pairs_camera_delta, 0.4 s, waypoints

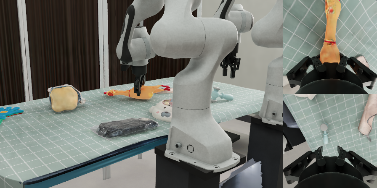R 433 -99 1523, 0 97 24, -33 -23 92, 55. L -5 -7 1530, 4 90 44, 23 -43 87, 51. Camera 401, 1 -97 -24

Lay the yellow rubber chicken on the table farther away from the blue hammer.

R: position x=+0 y=+0 z=+0 rotation rx=+0.6 ry=+0.2 rz=-0.4 grip=-1 | L: position x=+1 y=-26 z=-6 rotation rx=-0.7 ry=+0.2 rz=+0.0 grip=-40
